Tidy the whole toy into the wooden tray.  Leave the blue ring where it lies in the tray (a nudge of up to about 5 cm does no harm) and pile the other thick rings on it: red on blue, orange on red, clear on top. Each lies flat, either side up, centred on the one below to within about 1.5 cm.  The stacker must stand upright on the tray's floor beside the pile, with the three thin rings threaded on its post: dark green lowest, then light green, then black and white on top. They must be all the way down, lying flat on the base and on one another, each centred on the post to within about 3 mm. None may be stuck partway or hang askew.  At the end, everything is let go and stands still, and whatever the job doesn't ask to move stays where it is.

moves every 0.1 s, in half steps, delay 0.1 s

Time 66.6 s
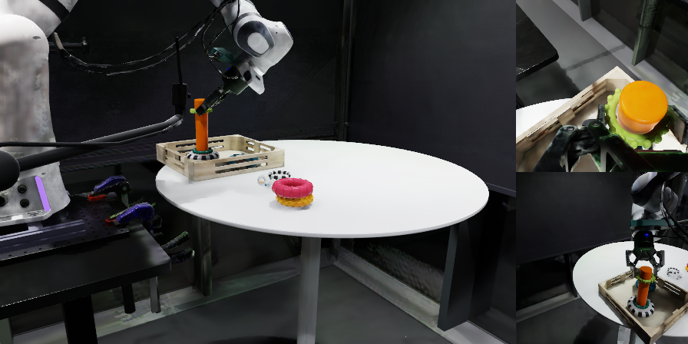C516 R455551601425566510514501599066e428450521

R500518504
R502520504
R503522506
R503524508
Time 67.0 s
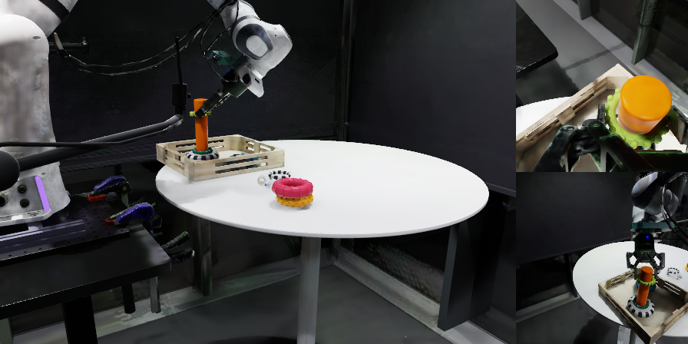C516 R454553601425566510514501599066e428450521

R503526508
R503528510
R505530510
R505532510
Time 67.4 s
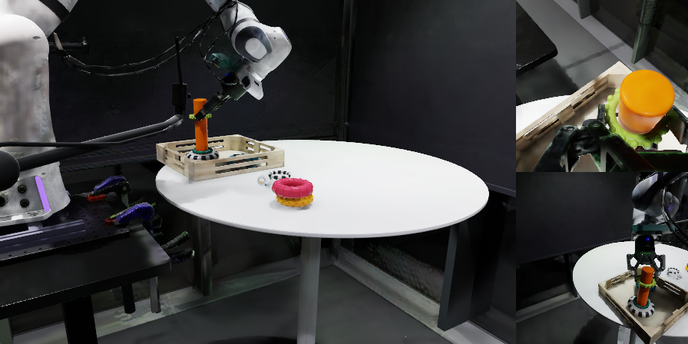C516 R454555600426566511515501599066e428451522

R505528512
R505528512
R505528512
R505530512
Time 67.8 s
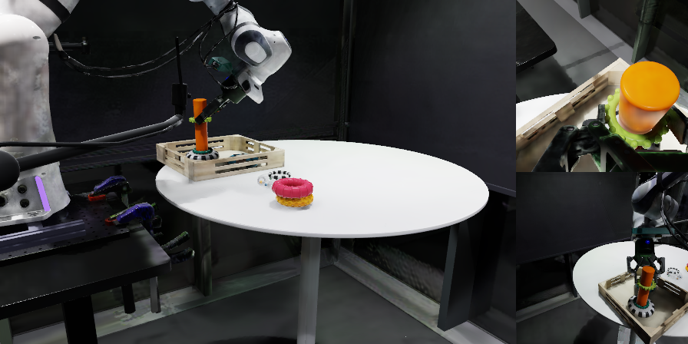C516 R454557600426566511515501599066e429452522

R505532512
R505534512
R505534512
R503534512
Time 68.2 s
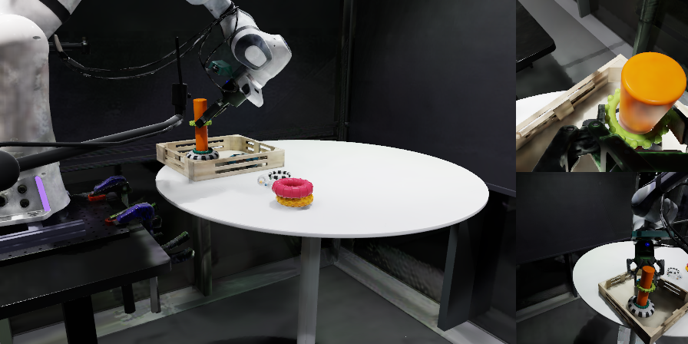C516 R454560600426566511515501599066e430453523

R503532512
R503532512
R503532512
R503534512
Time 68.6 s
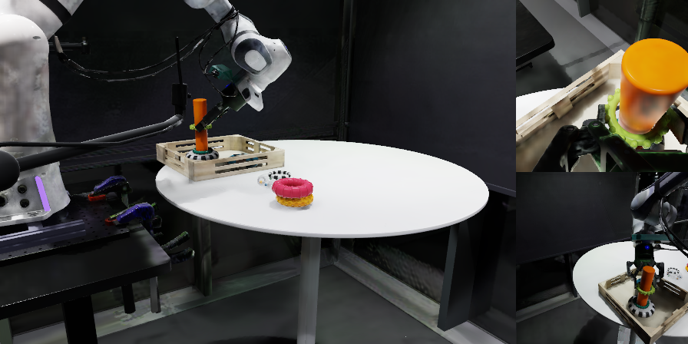C516 R454563600426566511515501599066e430454523

R503534512
R503530512
R503530514
R503530514
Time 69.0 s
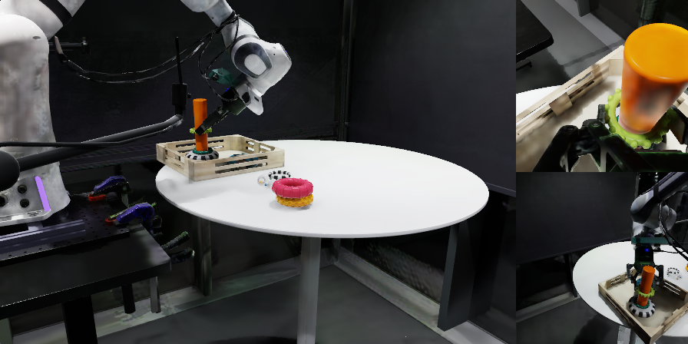C516 R454566600426566511515501599066e431455524

R503532514
R503532514
R503534514
R503534514
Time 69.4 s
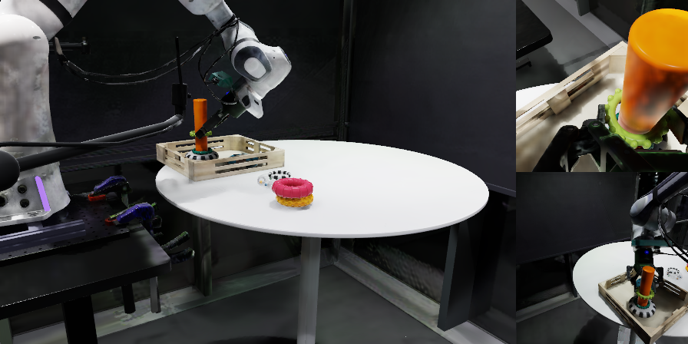C516 R454568600426566511515501599066e432456524

R505536513
R505536513
R505534513
R506534515
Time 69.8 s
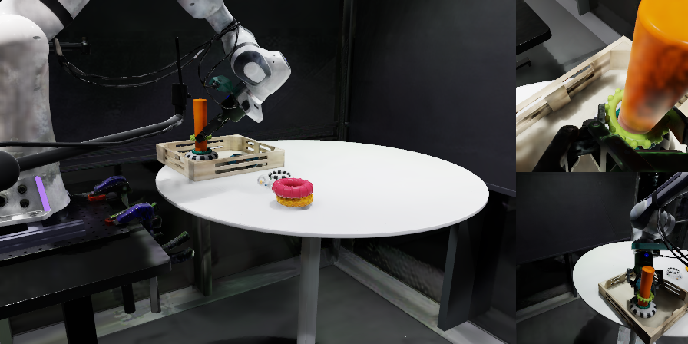C516 R454571600425566511515501599066e432458525

R506534515
R506534515
R506528517
R508522517
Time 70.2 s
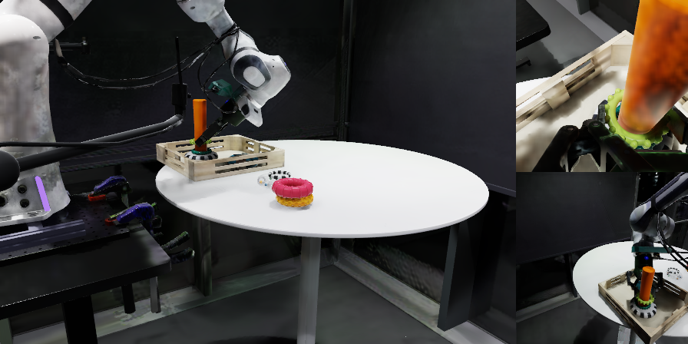C516 R454574599425566511515501599066e433459525

R508516517
R508514517
R508514517
R508514517
R508512517
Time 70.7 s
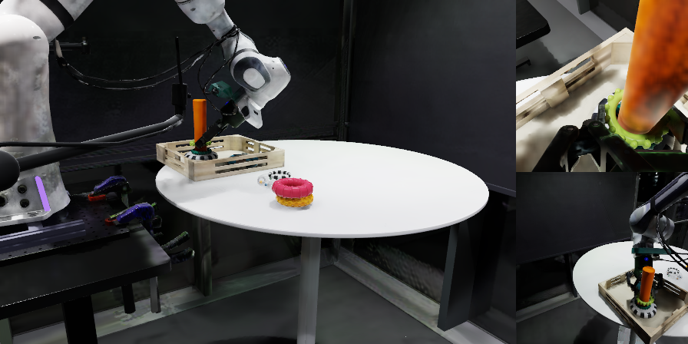C516 R454575600425566511515500599066e433460525

R505510513
R503504510
R500500504
R500496500
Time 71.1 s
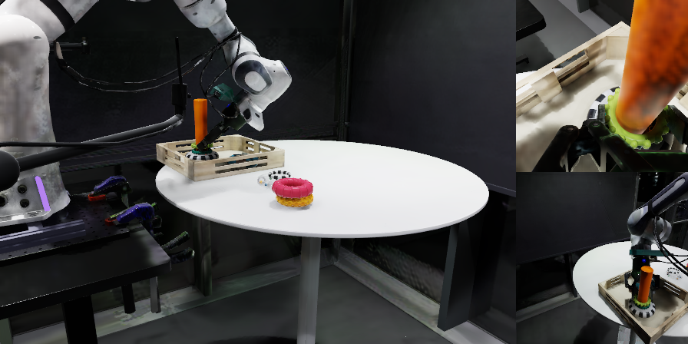C516 R455577602426566511514499599066e434462527

R498492498
R498492496
R496494496
R495494494
R497494494
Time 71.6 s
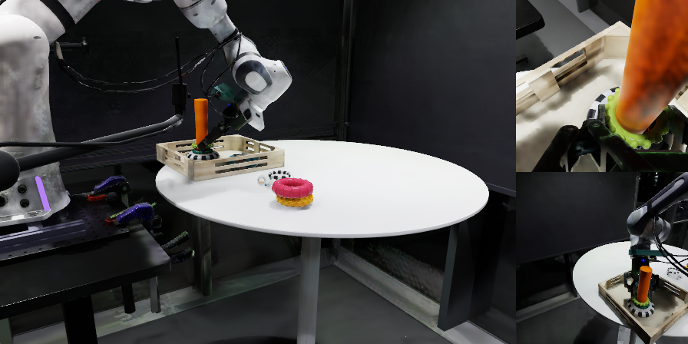C516 R455577602425566511514499599066e434463527

R497496494
R500496496
R500496496
R500496496
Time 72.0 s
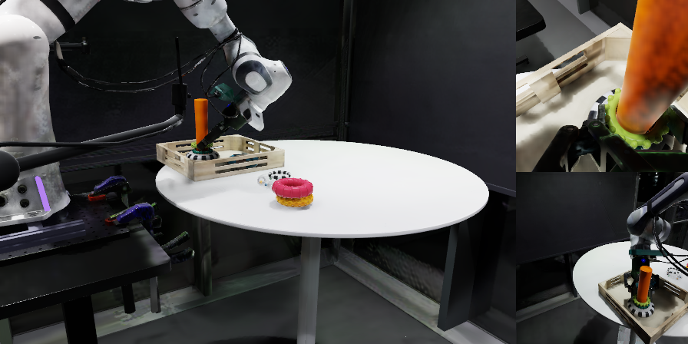C516 R454577602425565511514499599066e434463527

R500498496
hold
hold
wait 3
R498498498500500500518
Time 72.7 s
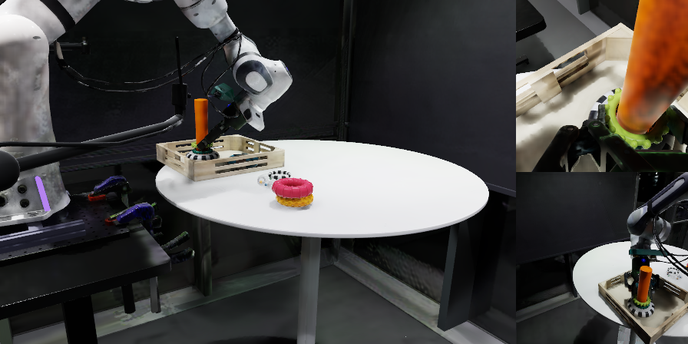C516 R455577602425565511514499599066e435463526

R498498498500500500518
R498498498500500500518
R498498498500500500511
hold
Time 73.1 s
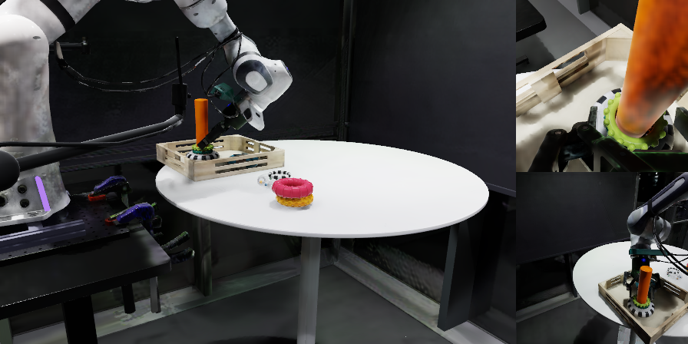C516 R455577602425565511514499599083e434462526

hold
hold
hold
hold
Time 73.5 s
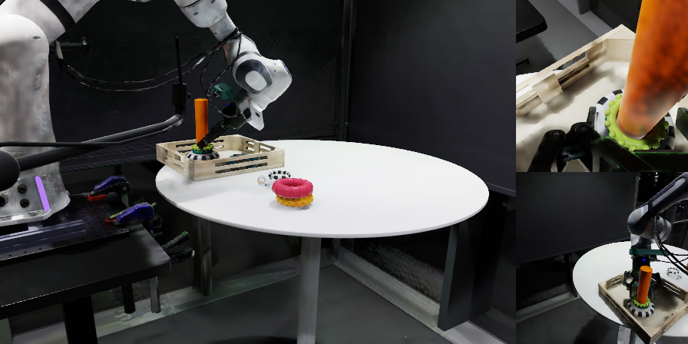C516 R454576601425565511514499599084e434462526

hold
R508480499
R514456499
R553434486500506498500
R588418476498514498500
R621432445498520498500
R638454417498524498500
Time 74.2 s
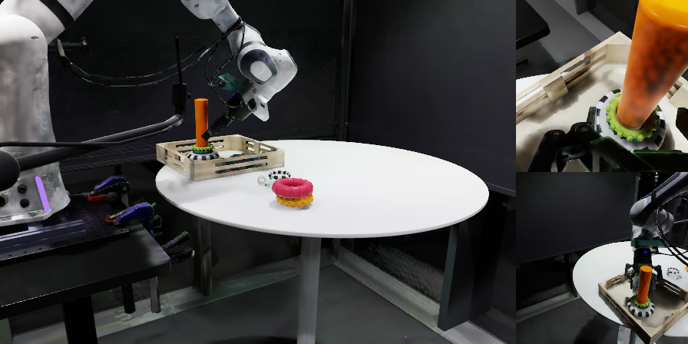C516 R461568599426566513517499599084e435459523

R635486389498524500500
R625506376498524500500
R617516371498522502500
R611520373500520502500
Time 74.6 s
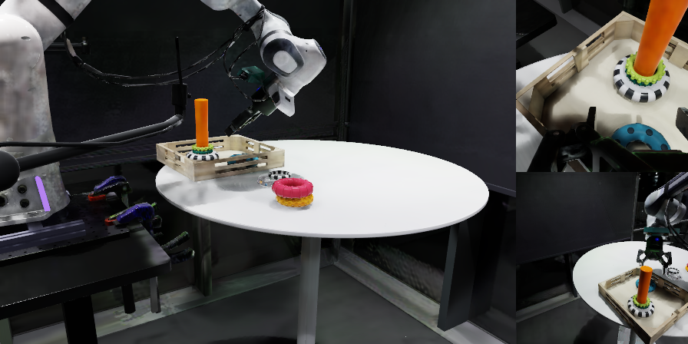C516 R480563582429566523531500595084e439458514

R609522376502518502500
R610524378502518502500
R608526386502516502500
R605526394502514502500
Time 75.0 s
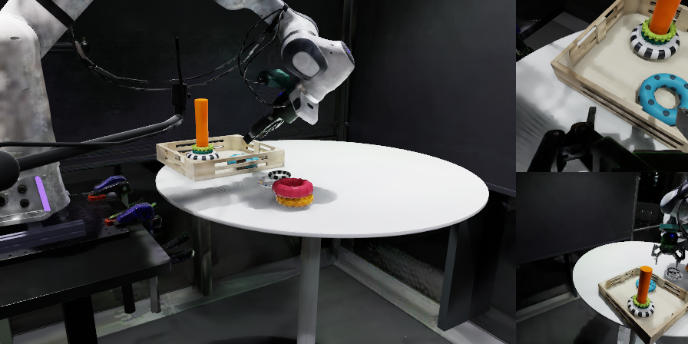C516 R495564561432566532542500591084e444459505

R597526409502512502500
R590526422502510502500
R578526437502508502500
R569526450502506502500
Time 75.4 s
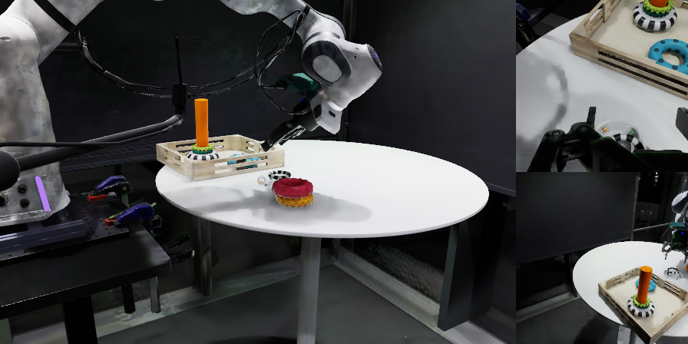C516 R508565544434565538551500586084e450464497

R557524466
R548522477500502500500
R533520490
R524518501
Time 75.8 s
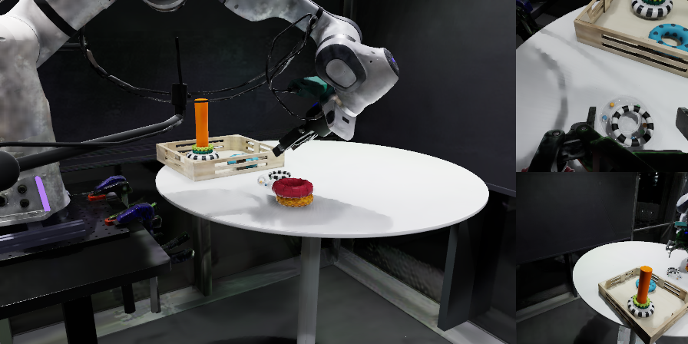C516 R514567537435564541554500584084e453469493

R517516508
R513514509
R511514509
R511514509
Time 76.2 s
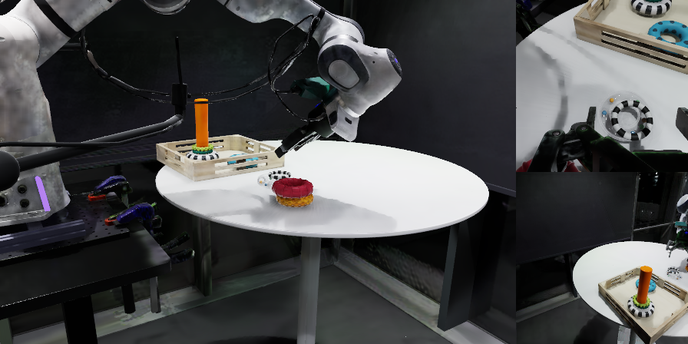C516 R515567536436564542554500584084e453471493

R511514509
R513510509
R511502509
R509496505
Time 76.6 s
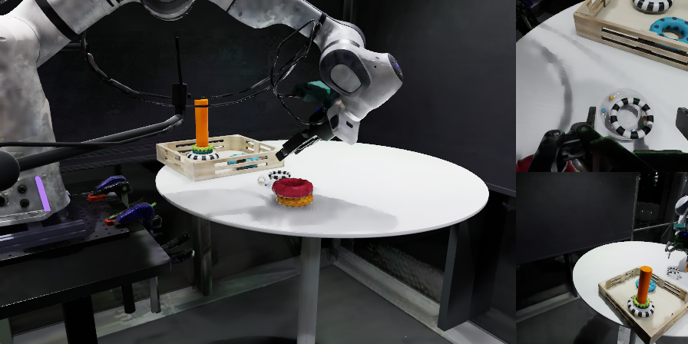C516 R516569537435564540553501585084e454474494

R504494502
R502494498
R500496498
R498498498
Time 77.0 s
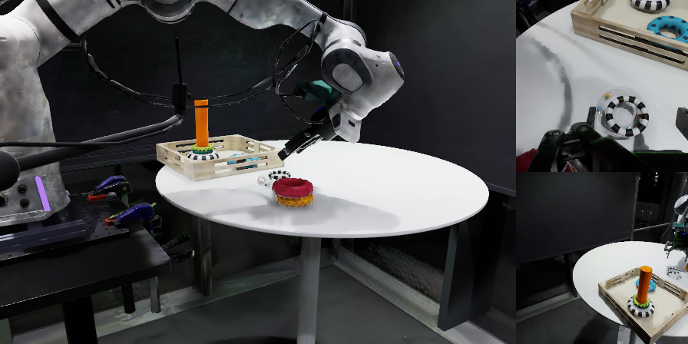C516 R517569538435565540553500585084e455475494

R496498500
R496498500
R496498500
R496498500
R496498500
R496498500
R496498500
R496498500
R496498500
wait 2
R500496500
R500496500
R491508507
R479522512
R474540517
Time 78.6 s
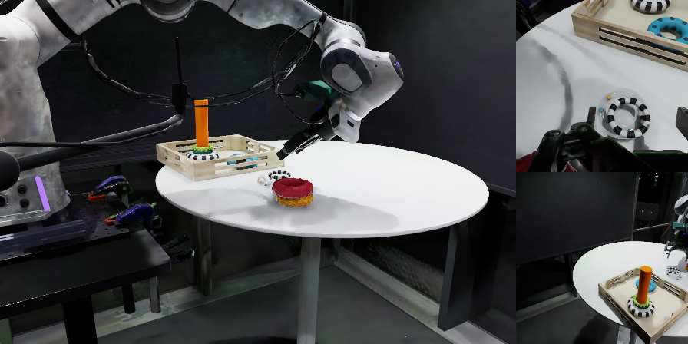C516 R516569538435564540553501585084e454474494

R474556519500498496500
R482562516499498494500
R489562511499498494500
R497554506499498494500
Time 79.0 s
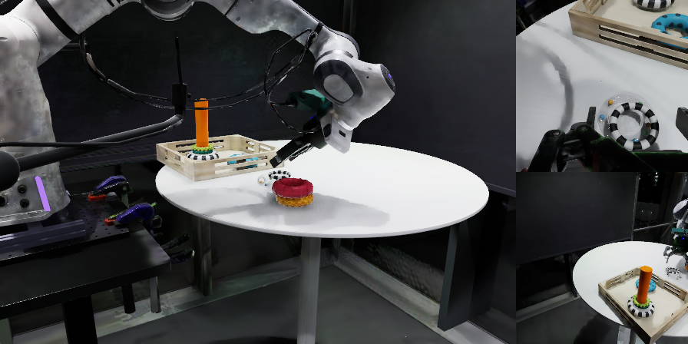C516 R512575540434563541554502584084e454473495

R504550504501498494500
R508540503501496494500
R510532503501496494500
R513526505501496494500
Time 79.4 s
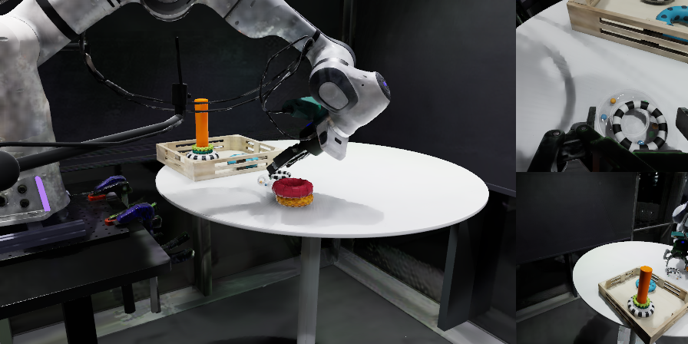C516 R510579540434564541554502584084e454474496

R513524505501496494500
R513524505501496494500
R513524505501496494500
R510522503
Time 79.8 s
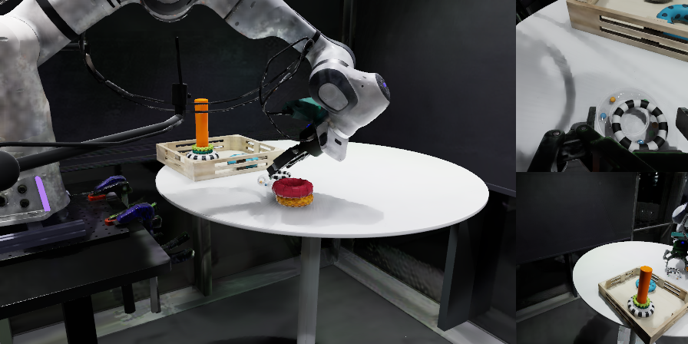C516 R511580540435564541554501584084e454474496

R508516503
R508508501
R508502499
R508498497
